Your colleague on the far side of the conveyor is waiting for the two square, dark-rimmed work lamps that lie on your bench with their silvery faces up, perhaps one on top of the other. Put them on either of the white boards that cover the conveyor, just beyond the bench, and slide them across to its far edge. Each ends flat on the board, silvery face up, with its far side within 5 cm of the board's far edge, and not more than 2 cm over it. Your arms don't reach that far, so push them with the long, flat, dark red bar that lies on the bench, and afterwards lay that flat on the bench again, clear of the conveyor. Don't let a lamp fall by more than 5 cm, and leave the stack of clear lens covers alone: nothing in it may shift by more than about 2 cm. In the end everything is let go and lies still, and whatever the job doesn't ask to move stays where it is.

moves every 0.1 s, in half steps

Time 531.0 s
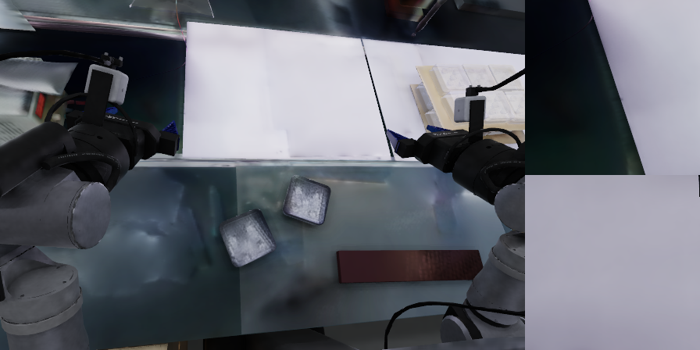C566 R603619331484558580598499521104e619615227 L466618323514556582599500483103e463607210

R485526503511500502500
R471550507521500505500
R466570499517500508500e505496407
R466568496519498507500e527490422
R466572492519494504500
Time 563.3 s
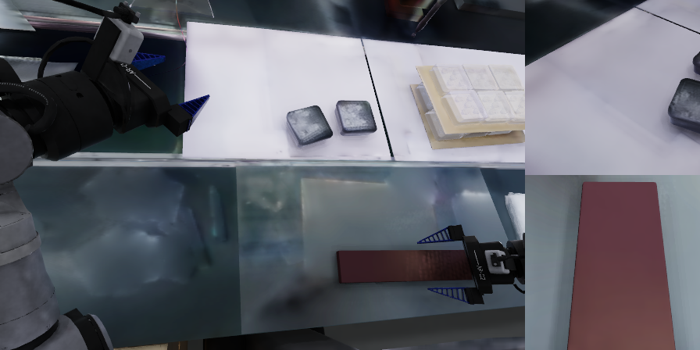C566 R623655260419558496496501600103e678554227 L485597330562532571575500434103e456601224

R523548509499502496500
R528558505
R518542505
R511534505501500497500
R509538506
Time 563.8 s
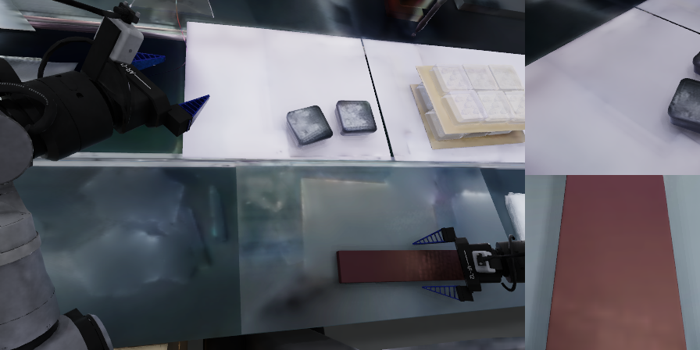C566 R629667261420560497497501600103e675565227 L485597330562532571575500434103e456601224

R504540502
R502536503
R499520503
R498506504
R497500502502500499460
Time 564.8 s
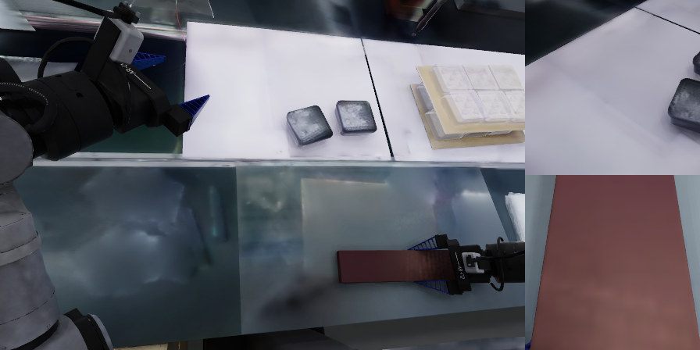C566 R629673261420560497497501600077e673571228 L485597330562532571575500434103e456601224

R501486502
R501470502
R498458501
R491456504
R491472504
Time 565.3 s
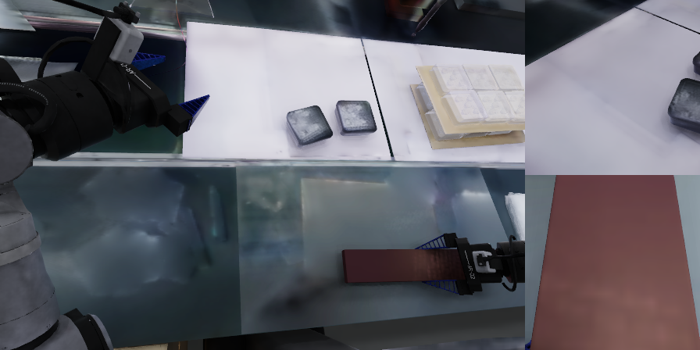C566 R630667261421561497497501600077e676564228 L485597330562532571575500434103e456601224

R492488503
R491494501
R493494500
R494494502
R492494503
R494494502
R494496502
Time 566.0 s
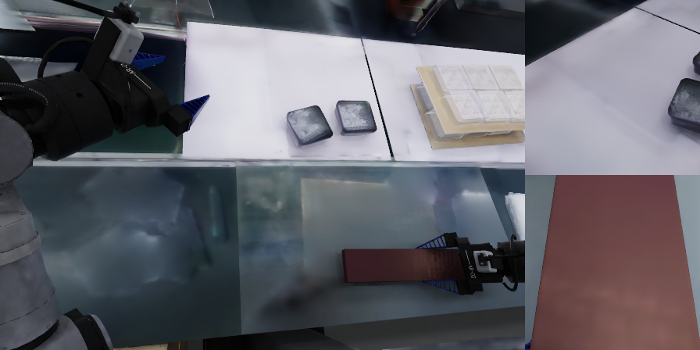C566 R629666261421561497497501600077e676564227 L485597330562532571575500434103e456601224

hold
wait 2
R480498516502516499490
R462498533501532497490
R453498534499534498490
R454498531499534498490
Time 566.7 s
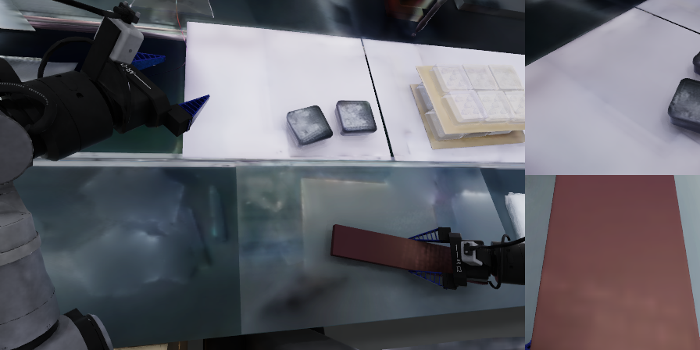C566 R623666267422562512515501599077e677561225 L485597330562532571575500434103e456601224

R454498531501534497490
R454498531499534496490
R454498531499534498490
R452496532499534498490
R450500529499536498490
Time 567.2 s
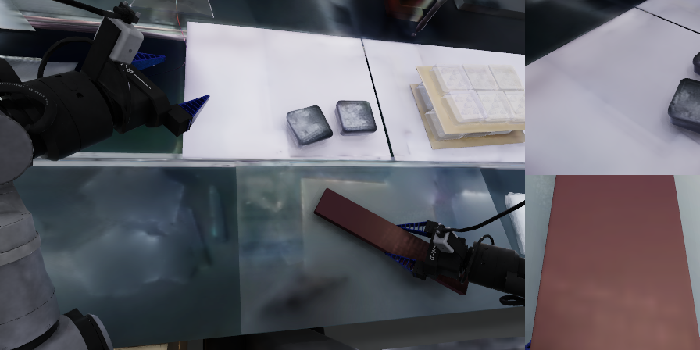C566 R611666278434565538550500586077e677562220 L485597330562532571575500434103e456601224

R447498526500534500490
R450498522499534503490
R452498525501536502490
R451500523500536500490
R450500522501534502490
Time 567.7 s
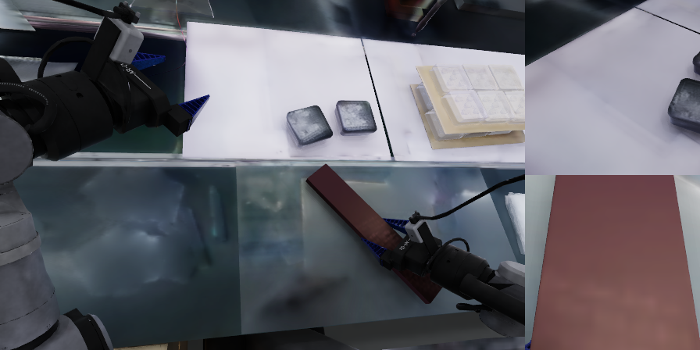C566 R599667284451565558576500565077e672574213 L485597330562532571575500434103e456601224

R453498517501532502490
R461498514501528502490
R468498514503520501490
R481498508502510499490
R486496507502510499490
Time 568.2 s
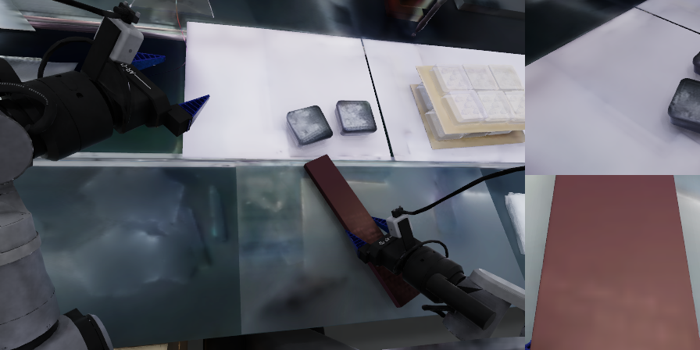C566 R592668287463565566587501549077e663588206 L485597330562532571575500434103e456601224

R485496510502512499490
R481494508501510502490
R486498507502508499490
R487496509502508499490
R486496507503508501490
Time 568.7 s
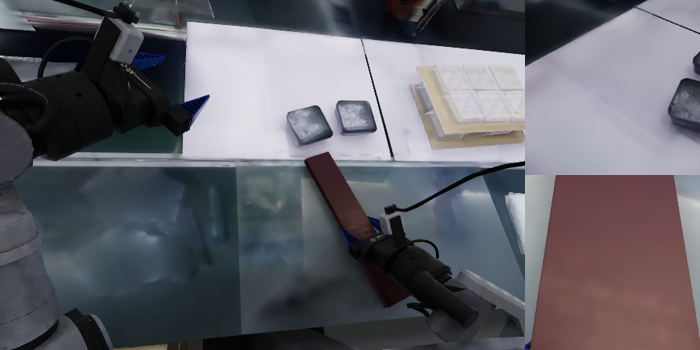C566 R589668288468566568591501541077e658593204 L485597330562532571575500434103e456601224

R487494509504508499490e473522485
R492496506502506499490
R499498506
R499496506
R499494506
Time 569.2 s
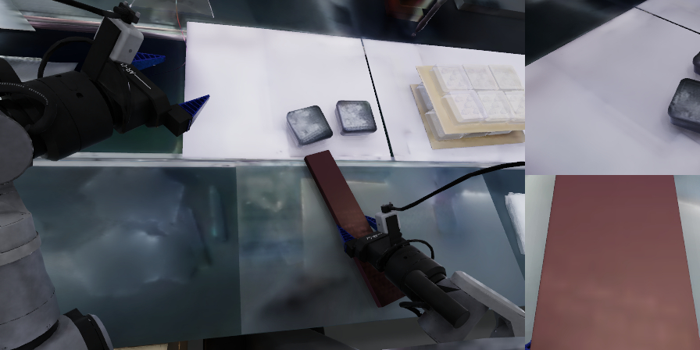C566 R587668289471565570593501537077e655596202 L485597330562532571575500434103e456601224

R501496504
R501496504
R499496503
R499496503
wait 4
R494500513
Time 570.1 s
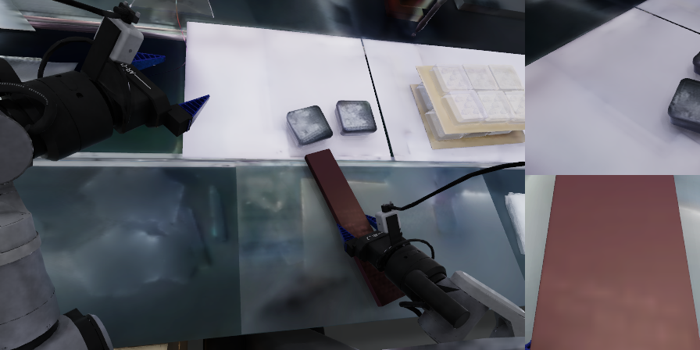C566 R587667290471565571593500537077e654597203 L485597330562532571575500434103e456601224

R489500527
R484500530
R486502529
R484504530
R482502534500502500490
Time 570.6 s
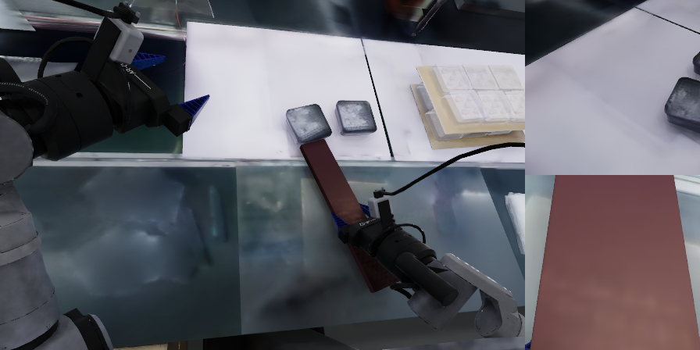C566 R584667298472565571593500537077e651601210 L485597330562532571575500434103e456601224

R479500541500506500490
R476498543498506501490
R476500543498506501490
R476500543500506500490
R476498543499506498490
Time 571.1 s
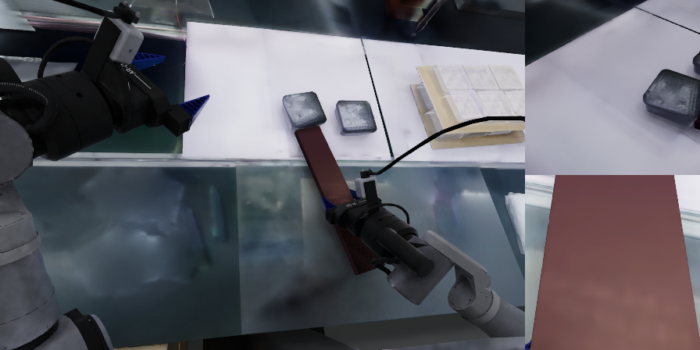C566 R578667308476566571595501531077e643607219 L485597330562532571575500434103e456601224

R477498544499506498490
R477498544500506500490
R480500545500506500490e458518528
R482498546500506500490e460514530
R484498547500506500490
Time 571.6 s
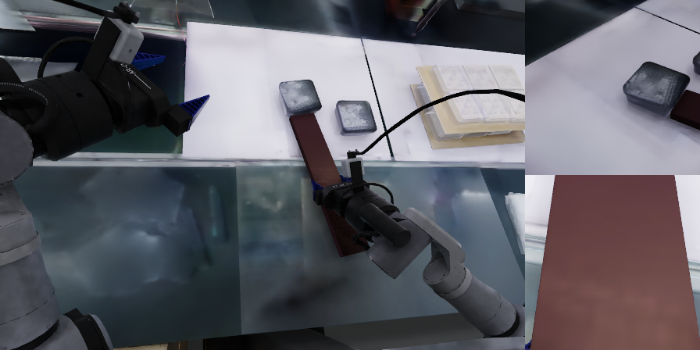C566 R572667319480567572596500526077e634611227 L485597330562532571575500434103e456601224

R487498549500506500490
R489498548
R492500549499504498490
R493498551
R491496552500504500490
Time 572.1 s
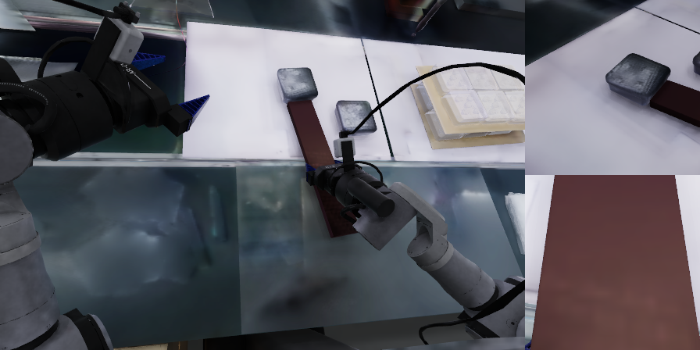C566 R569668330483568572597500523077e627611237 L485597330562532571575500434103e456601224

R491498552
R491496552498502501490
R491496552
R492496553500502500490
R494496552
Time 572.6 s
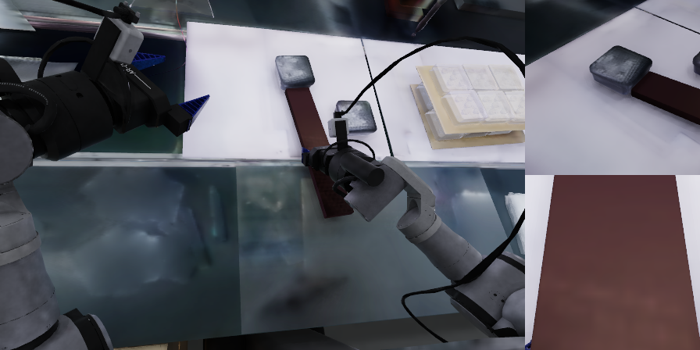C566 R567668342484569571598501521077e622609247 L485597330562532571575500434103e456601224

R494496552
R495496554500502500490
R497496553e486474551
R498494552e490470550
R502496554
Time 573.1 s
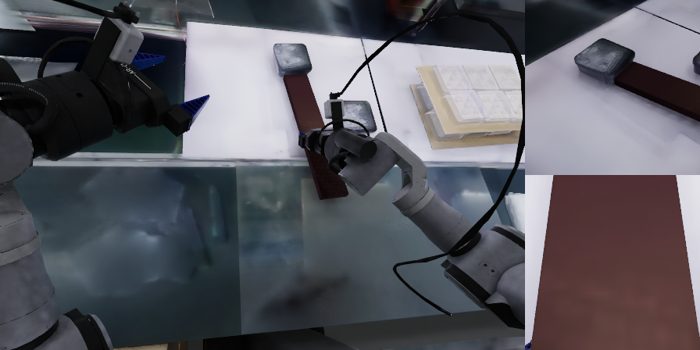C566 R566668355485569571598501520077e617604258 L485597330562532571575500434103e456601224

R501498552
R501496552499500498490
R501496552
R502494554
R501494552
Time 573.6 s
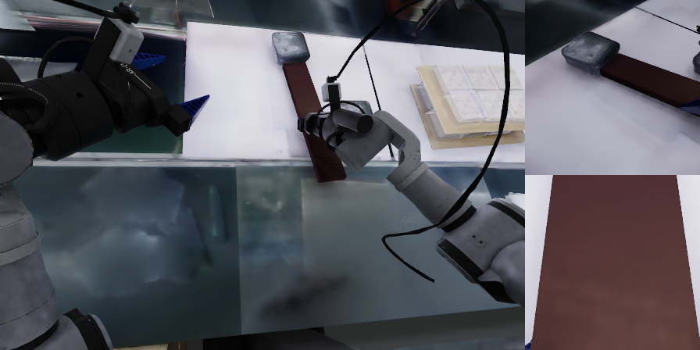C566 R565668367485570570598500521077e611597267 L485597330562532571575500434103e456601224

R501494555498500501490e465454545
R501494555e456446546
R512488507
R518484454
R517494443
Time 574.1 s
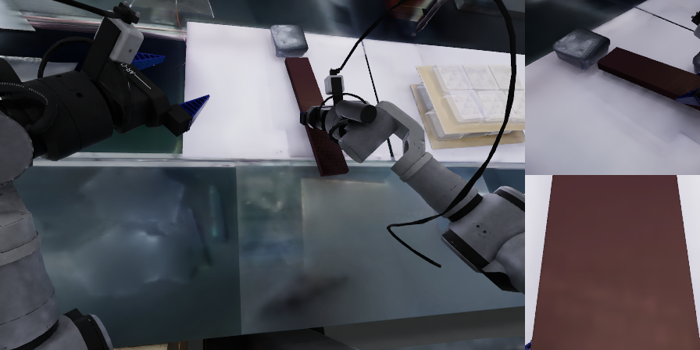C566 R567666369485570569598500520077e611594270 L485597330562532571575500434103e456601224

R513498441
R515494437
R519500434500498500490
R519500434500496500490
R520500433
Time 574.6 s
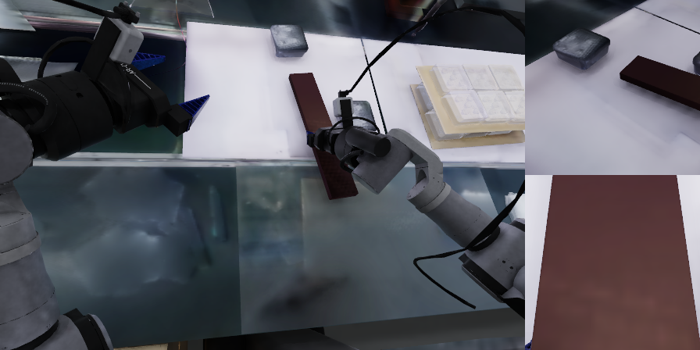C566 R571665351484570569597501522077e626602258 L485597330562532571575500434103e456601224

R523502429499496498490
R513504455
R514502457
R520498443
R523506427500498500490
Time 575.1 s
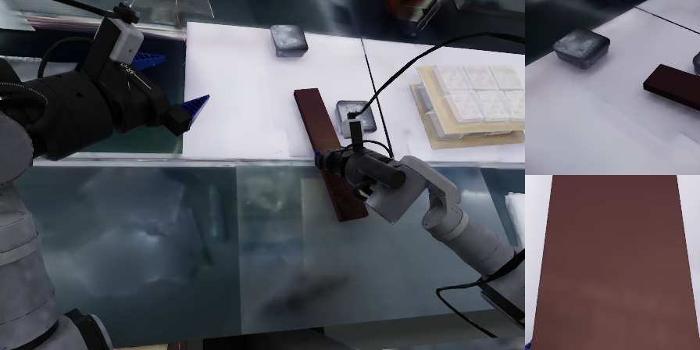C566 R575665337483570569597500524077e635604248 L485597330562532571575500434103e456601224

R515506454
R513504455500498500490
R519498442500496500490
R522506425
R515504454e517504460
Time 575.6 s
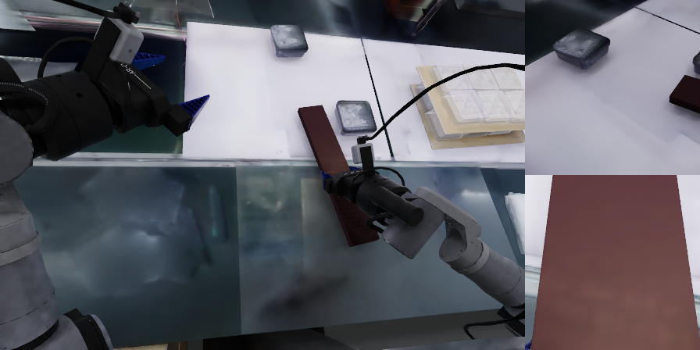C566 R578665324481570569596501527077e642605238 L485597330562532571575500434103e456601224

R513504455
R520500443500498500490
R524504428
R514504452
R512502453500498500490
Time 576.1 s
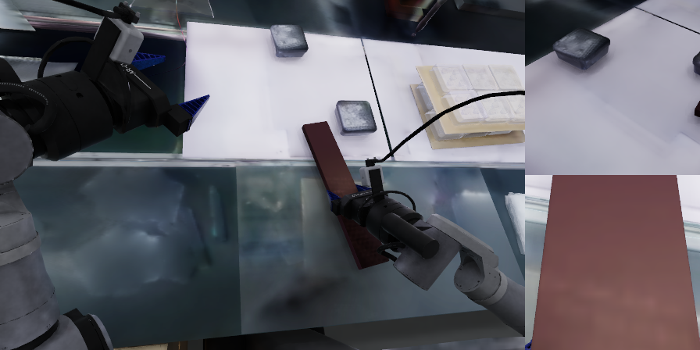C566 R582665310480570568596500528077e648603226 L485597330562532571575500434103e456601224

R521500442500496500490
R524508428
R539506443e528476438
R553504453500502500490e534468439
R550506471
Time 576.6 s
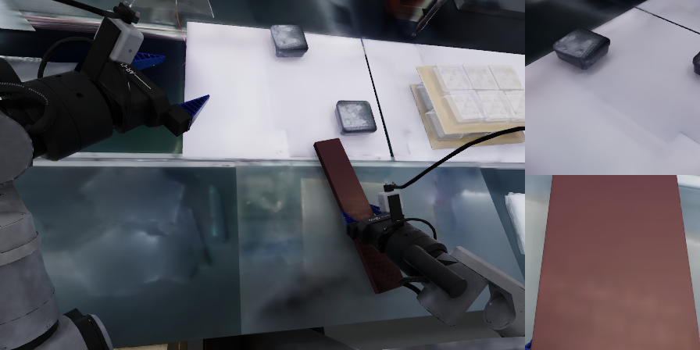C566 R591666296479570568596500529077e656597213 L485597330562532571575500434103e456601224

R550506488499504498490
R562504502500506500490
R574506506499508498490
R544508502
R536506503
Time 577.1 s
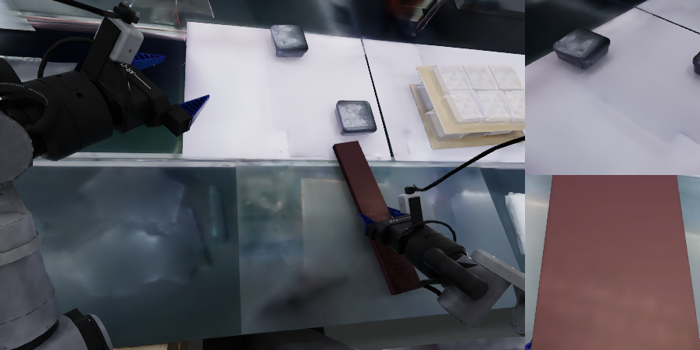C566 R603666297482570569597501525077e662591210 L485597330562532571575500434103e456601224

R537506504500504500490
R544508504499506498490e509486489
R533506502
R528504503
R526504502499502498490
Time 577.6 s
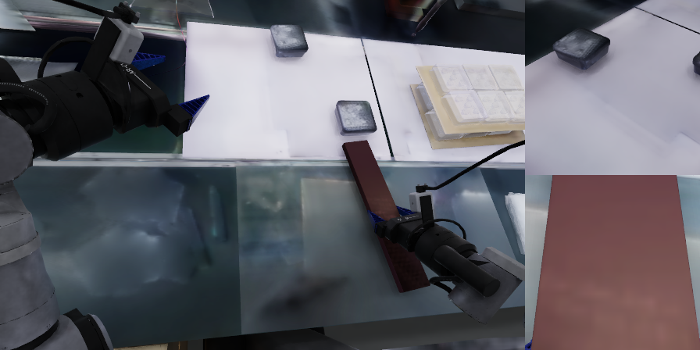C566 R610667298483570569597501523077e664588209 L485597330562532571575500434103e456601224

R521504498
R519504499
R519506499499504498490
R520504501
R519504499
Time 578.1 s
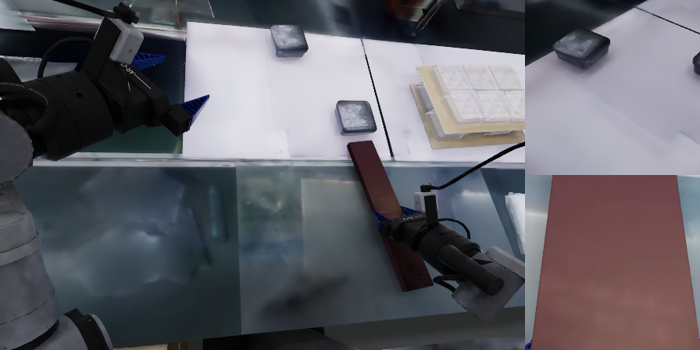C566 R613667299484570569598501521077e665586209 L485597330562532571575500434103e456601224

R513504498
R509504499
R506504498
R506504498
R506504498
R506502498
R504502499
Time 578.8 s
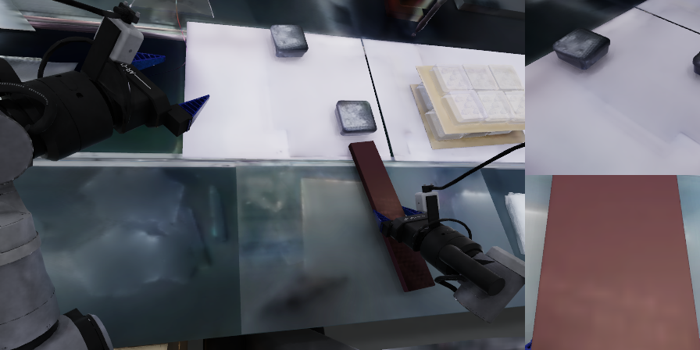C566 R614667298485570569598501521077e665586209 L485597330562532571575500434103e456601224

hold
hold
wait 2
R497500514
R495498528
R493496536503500501490
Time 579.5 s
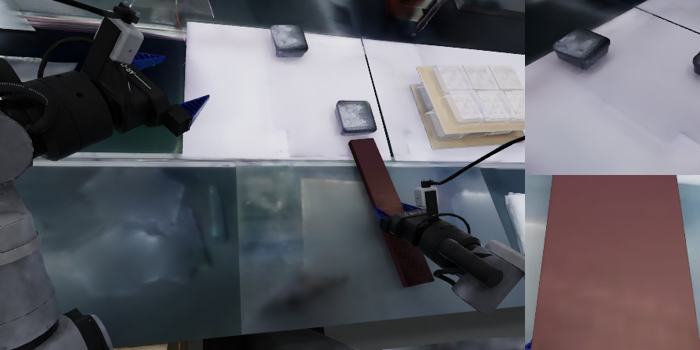C566 R615667301485571569598500521077e665586211 L485597330562532571575500434103e456601224

R491498533
R487502535
R483500540502502499490
R481496547
R479496548500502500490
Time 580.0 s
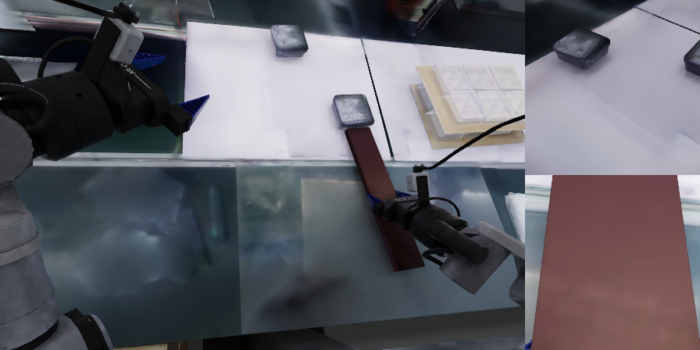C566 R612668311486571570598500519077e662591219 L485597330562532571575500434103e456601224

R480494549500504500490
R479494551
R480496549500502500490
R480498549500504500490
R480496549e471522536
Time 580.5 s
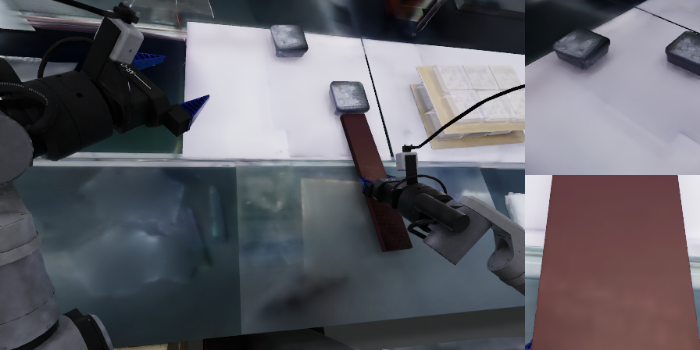C566 R608668322489571569599501515077e657595229 L485597330562532571575500434103e456601224

R482496548500502500490
R487494552
R486492555502502499490
R487494552
R486496551500502500490
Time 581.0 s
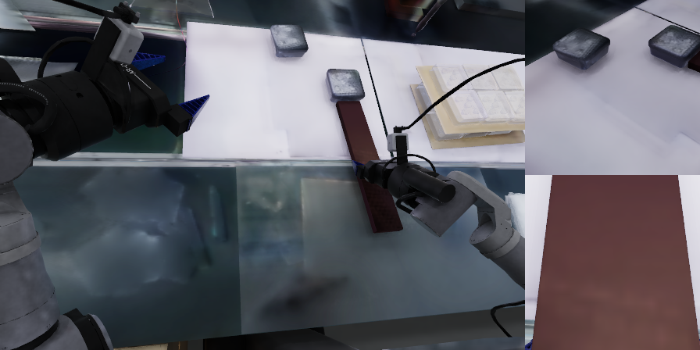C566 R604668333490572569599501513077e651598238 L485597330562532571575500434103e456601224

R489496551
R490494553500500500490
R490494553
R488492554500500500490
R487494552
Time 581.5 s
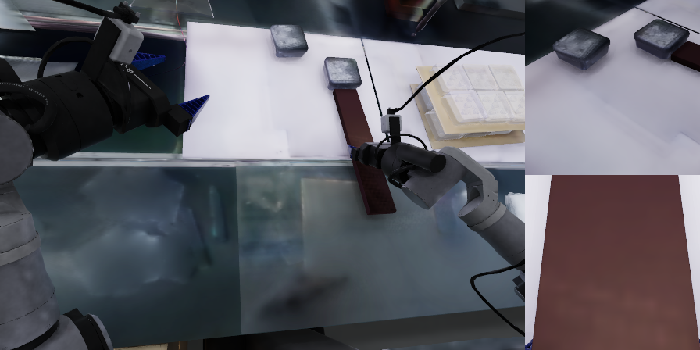C566 R602668347491573568599501512077e645598250 L485597330562532571575500434103e456601224

R488492554502500499490e465500538
R491494554e464500536
R489492556500502500490
R492490556
R492490556
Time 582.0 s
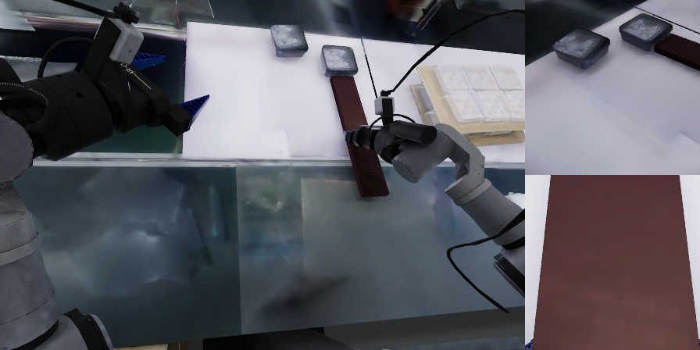C566 R601668358492574567599500511077e637597258 L485597330562532571575500434103e456601224

R494492555
R492492553500498500490
R492492553
R494492555
R494492555
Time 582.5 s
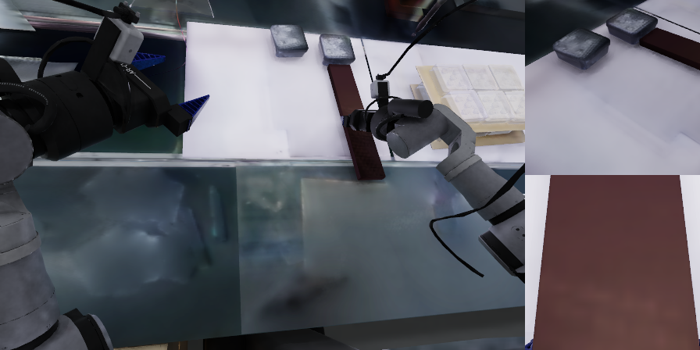C566 R600669371492575566599500512077e629592268 L485597330562532571575500434103e456601224

R494490555500500500490
R497486514
R501482480
R503492469
R502494474
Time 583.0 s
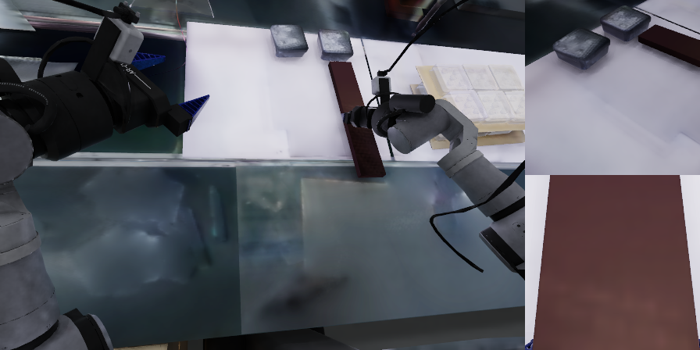C566 R599667371492575566599501511077e629591269 L485597330562532571575500434103e456601224

R501490480
R503490483
R503490486
R501490490
R502492492
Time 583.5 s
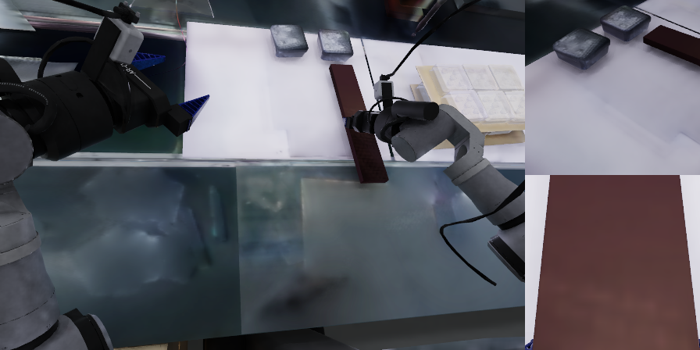C566 R600665366491575566599501512077e633593265 L485597330562532571575500434103e456601224

R503492491
R504492492
R503492493
R502494496e500508493
R503496501e497506495
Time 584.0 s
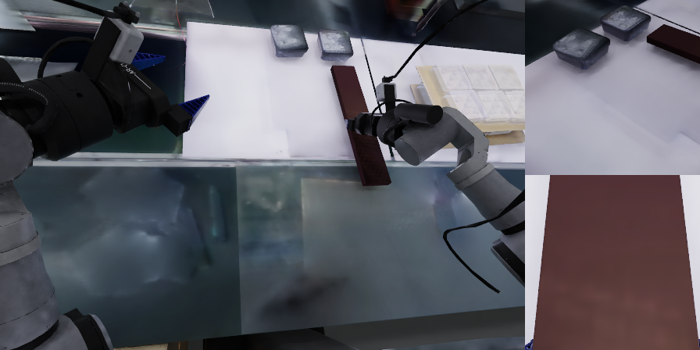C566 R600664364492575566599500512077e635594263 L485597330562532571575500434103e456601224

hold
hold
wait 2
R505500472500496500490
R513500443502492499490
R521504428502492499490
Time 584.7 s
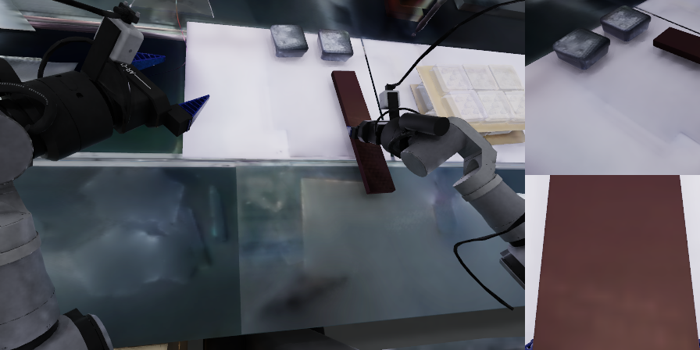C566 R602664357490574566599500515077e640595257 L485597330562532571575500434103e456601224

R513502451
R511500452500496500490
R514496442503494501490
R523502429502492499490
R513502451500494500490
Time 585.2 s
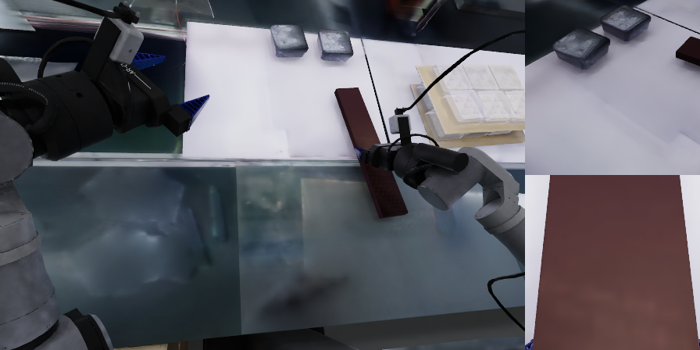C566 R606665342486574566598500520077e651596245 L485597330562532571575500434103e456601224

R510498454503494501490
R513496443504492502490e530498441
R519504427501492502490e534494432
R513502451
R512498453502494499490
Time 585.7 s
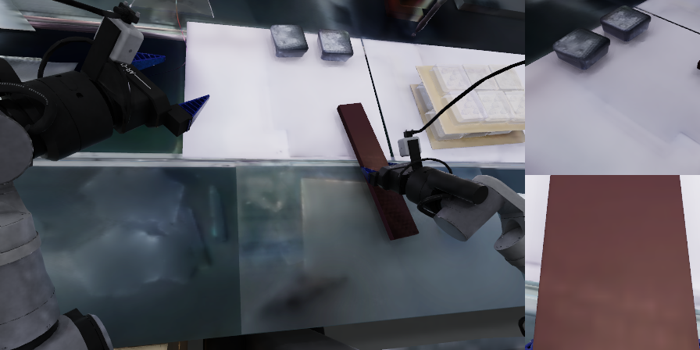C566 R609665329482573566597501525077e658594233 L485597330562532571575500434103e456601224

R514496442503488501490
R516504434500488500490
R515504432500484500490
R512500432501478502490
R513502451500484500490
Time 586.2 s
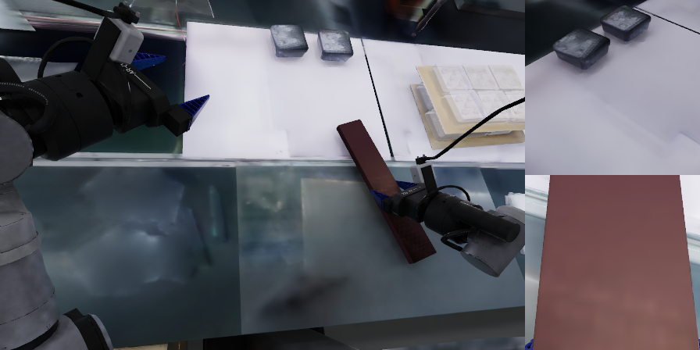C566 R613665313472572564592500540077e668583222 L485597330562532571575500434103e456601224

R512506456500480500490
R506504448499470503490
R514510442497466499490
R515512444498464497490
R513508451499462498490
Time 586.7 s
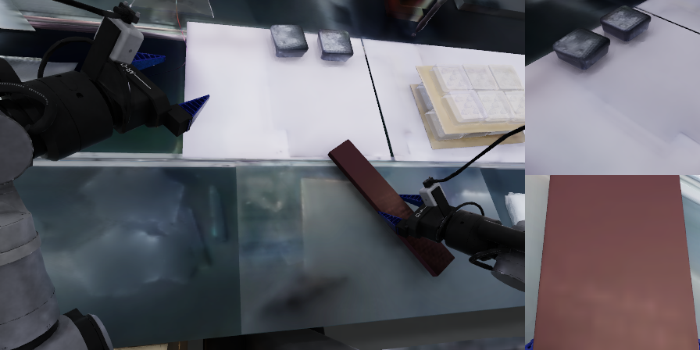C566 R614665301456571555578500562077e675568224 L485597330562532571575500434103e456601224

R514508452498462501490
R518508452499464498490
R520508451499464498490
R515510454499466498490
R518510462499470498490
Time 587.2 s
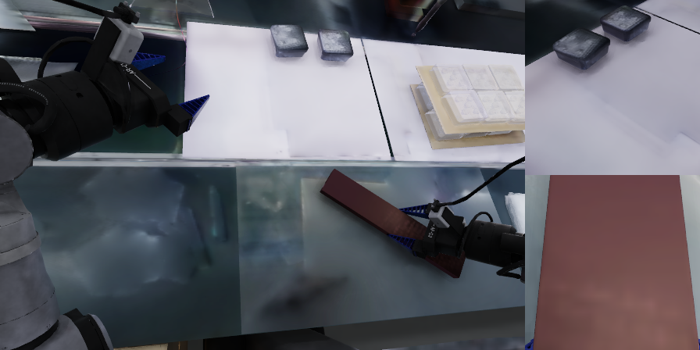C566 R617667288439571535549500587077e675554240 L485597330562532571575500434103e456601224

R514516474499482498490
R511520488499492498490
R504524492
R502524496
R505516497
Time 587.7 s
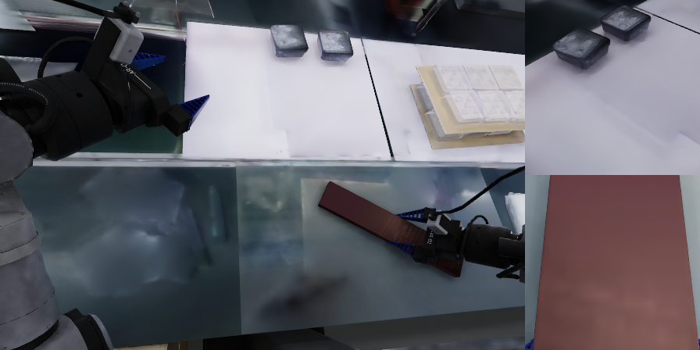C566 R618671285437572530543500590077e674556242 L485597330562532571575500434103e456601224

R503506498
R502502499498502501527
R502502499498502501527
R503504498500502500522
R507508493
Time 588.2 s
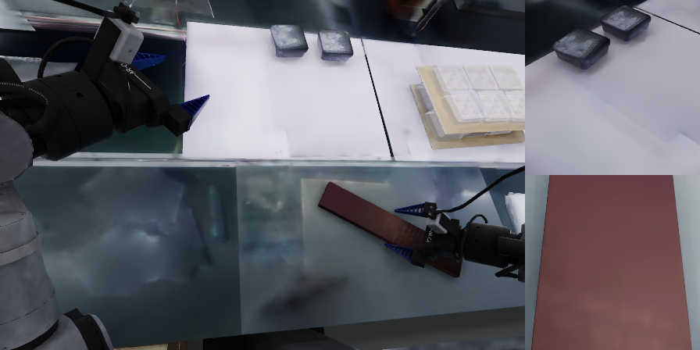C566 R617671286436571531543500590102e674556242 L485597330562532571575500434103e456601224

R506506491
R504504495
R504504495
R503478498
R502450499
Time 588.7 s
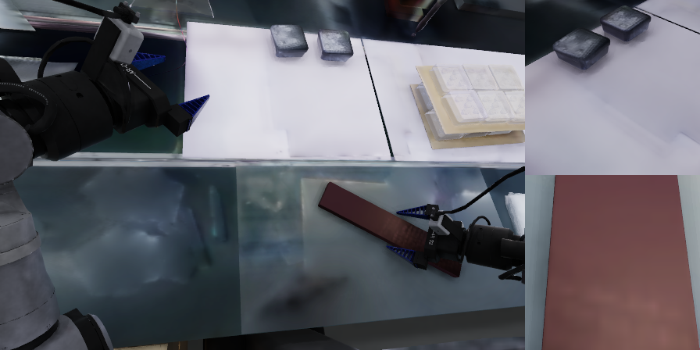C566 R618669285437571531545501590103e674553241 L485597330562532571575500434103e456601224

R504426502
R505418497
R508410497
R508406494
R503444498
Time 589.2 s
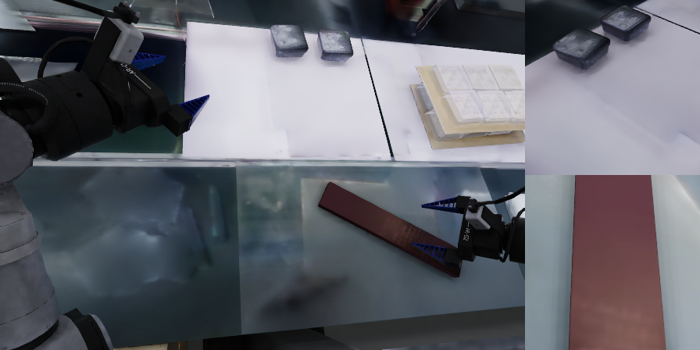C566 R621648284437572531545500589103e676535235 L485597330562532571575500434103e456601224

R497484499
R496498498
hold
hold
hold
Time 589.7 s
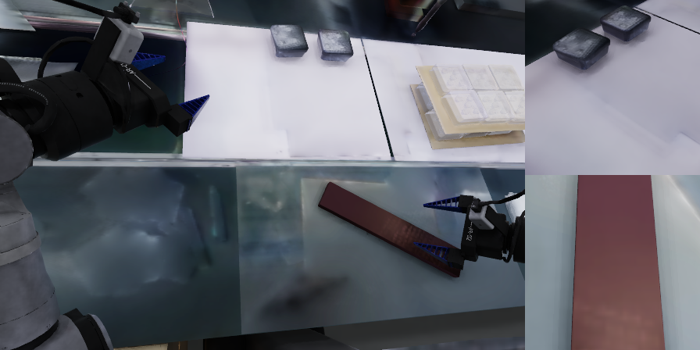C566 R621647284437571531544500590103e676534235 L485597330562532571575500434103e456601224

hold
hold
hold
hold
hold
